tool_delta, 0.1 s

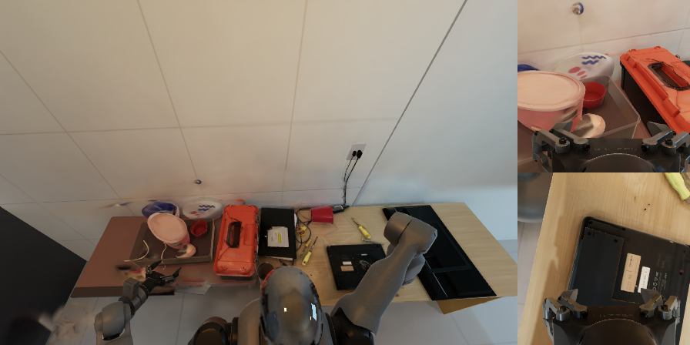R 525 1196 366, -16 96 24, -25 -28 93, 89. L -410 999 357, 26 55 79, 95 0 -32, 103. Camera 1272, -1 73 68, 100 1 0

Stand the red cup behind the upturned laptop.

R497511494488506491501
